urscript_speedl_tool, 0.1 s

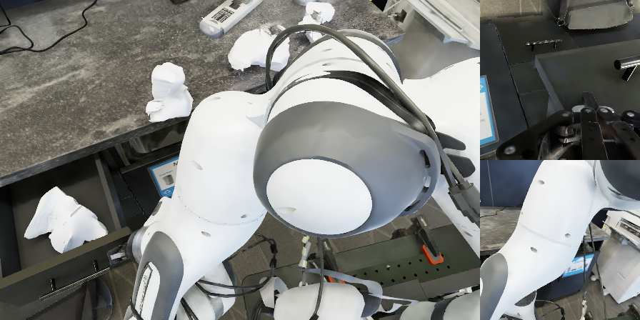R -252 760 231, -56 79 23, -77 -40 -50, 0. Camera 685, 0 85 52, 100 0 0

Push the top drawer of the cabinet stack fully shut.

speedl(in_tool([-0.084, -0.011, 0.049, -0.05, -0.16, -0.02]), a=5)
rq_move(254)
